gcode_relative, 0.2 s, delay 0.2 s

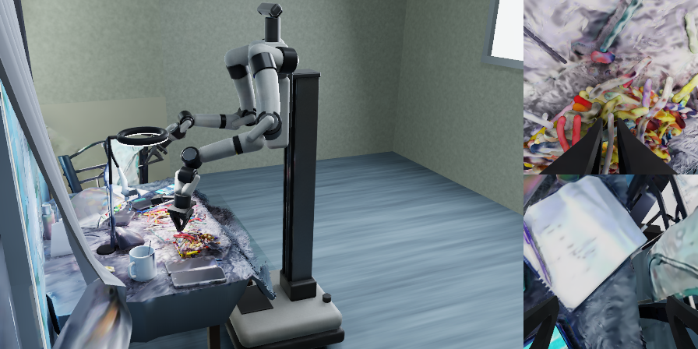R 526 -237 150, 73 -11 -67, 3 -98 20, 89. L 474 320 60, 11 -8 -99, -57 -82 1, 12. Base. Camera 701 1910 835, -29 -89 -34, -95 31 0

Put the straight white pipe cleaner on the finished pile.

T2 G91 G1 X0.3 Y0.6 Z0.2 A0.0 B0.0 C0.0 S13.4
